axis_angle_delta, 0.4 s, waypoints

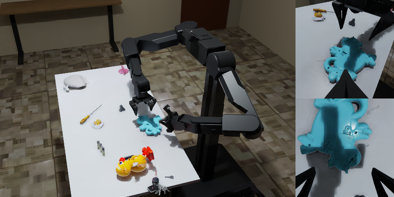R 378 55 78, 0 11 -99, 98 19 2, 95. L 323 194 91, 48 -77 -43, -81 -57 13, 0. Camera 857 1492 1202, -27 -78 -56, -94 33 0

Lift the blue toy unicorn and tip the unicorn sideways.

right position: -0.1 -0.1 -0.5; rotation: -0.57 -0.03 0.82 5.4; gripper: 10.0
left position: 1.6 1.9 1.6; rotation: -0.70 -0.21 -0.68 3.1; gripper: 4.1
